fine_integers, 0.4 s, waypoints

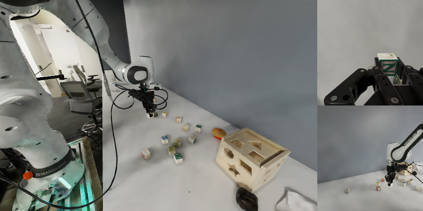R 477 55 75, 0 1 -100, -5 100 1, 30. Camera 163 -496 450, 52 73 -45, 81 -59 -4
47700,5453,7504,780,-31380,-214,3008

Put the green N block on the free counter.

49038,7136,3975,209,-31375,21,40
